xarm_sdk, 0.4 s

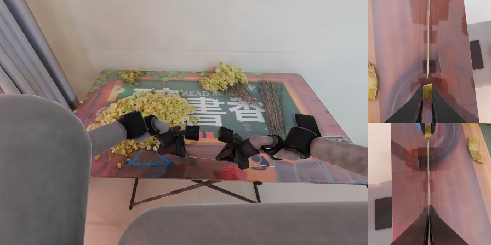R 401 -70 49, 12 70 -71, 99 -17 0, 1. L 422 56 47, -7 -49 -87, -99 16 -1, 9. Base. Camera 61 60 586, 69 -2 -72, -2 -100 0
right.set_servo_cartesian([400.9, -70.2, 48.7, 179.7, -44.9, 80.6])
right.set_gripper_position(6)
left.set_servo_cartesian([422.4, 55.7, 46.8, -179.3, -29.8, -99.5])
left.set_gripper_position(88)
base.move(0.0, 0.0, 0.0)

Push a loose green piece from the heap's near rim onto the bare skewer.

right.set_gripper_position(0)
left.set_servo_cartesian([421.3, 54.1, 45.8, -179.3, -29.7, -99.5])
left.set_gripper_position(65)
